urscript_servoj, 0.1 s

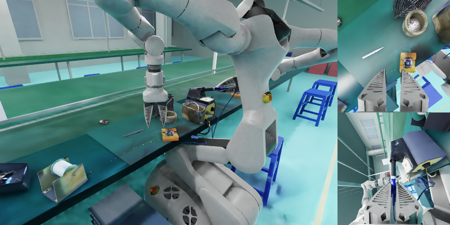R joints -161 -32 53 -138 128 -62 21, 159 -122 187, 46 87 -17, -27 -4 -96, 15. L joints -84 69 163 -142 -141 61 43, 257 249 82, 0 0 -100, -62 -79 0, 56. Camera -287 745 462, 62 -67 -40, -73 -69 1
servoj([-2.8134, -0.5540, 0.9186, -2.4118, 2.2418, -1.0842, 0.3640]) # right
rq_move(224) # right
servoj([-1.4729, 1.2069, 2.8455, -2.4775, -2.4527, 1.0589, 0.7457]) # left
rq_move(137) # left

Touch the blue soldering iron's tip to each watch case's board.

servoj([-2.8245, -0.5044, 0.9389, -2.4274, 2.2449, -1.1257, 0.3570]) # right
rq_move(255) # right
rq_move(135) # left
